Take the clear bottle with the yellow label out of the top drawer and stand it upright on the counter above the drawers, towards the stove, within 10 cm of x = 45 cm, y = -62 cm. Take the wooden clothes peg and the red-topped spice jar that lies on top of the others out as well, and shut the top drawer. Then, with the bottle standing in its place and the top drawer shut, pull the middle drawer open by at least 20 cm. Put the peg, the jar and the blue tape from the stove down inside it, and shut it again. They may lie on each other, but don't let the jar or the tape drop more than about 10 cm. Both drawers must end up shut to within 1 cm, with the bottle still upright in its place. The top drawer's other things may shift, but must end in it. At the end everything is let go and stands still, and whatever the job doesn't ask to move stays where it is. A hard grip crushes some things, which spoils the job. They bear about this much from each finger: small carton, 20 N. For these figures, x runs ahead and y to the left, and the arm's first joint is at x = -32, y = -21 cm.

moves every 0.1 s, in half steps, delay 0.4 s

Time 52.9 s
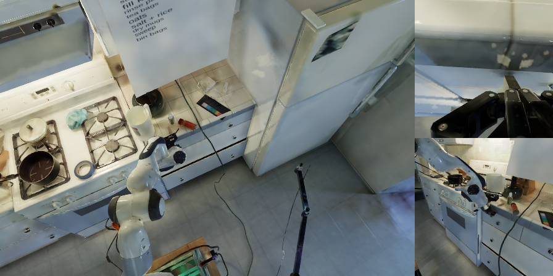C563 R439883427468580551586502551000e434762307

R526604467504500499540
R521610477504498499531
R517610489506498500522
R519610499508498499513
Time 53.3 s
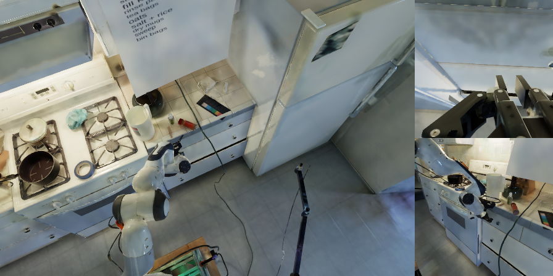C563 R444893419467579553586502551025e437764308

R520612503508500499500
R523614504508500499500
R523614504508500499500
R520616507508498499500
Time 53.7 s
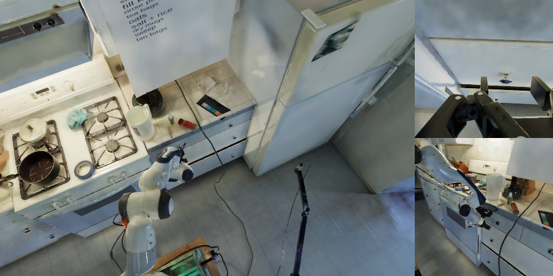C563 R446907415466577554587503550058e440771311

R517616511508498499500
R514616514508498499500
R507614525508500499500e515626507
R502612533507500497500e509636501
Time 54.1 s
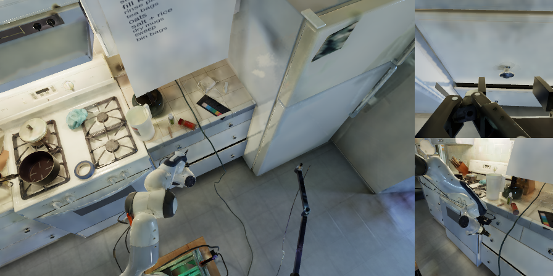C563 R448921415465574557587503549060e443783315

R495598544505498496500
R493586550504498494500
R491568550502500493500
R490558547497500493500
